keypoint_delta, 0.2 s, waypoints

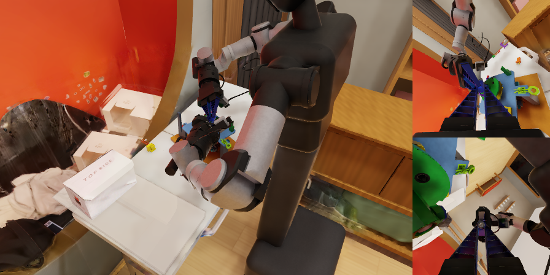R 22 703 870, 9 35 -93, 75 -64 -17, 15. L 25 706 862, 33 13 93, 58 75 -31, 15. Camera 942, 0 68 73, 100 0 0

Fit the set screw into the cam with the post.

R500499500489510502509494497 L499500500491489505509512495
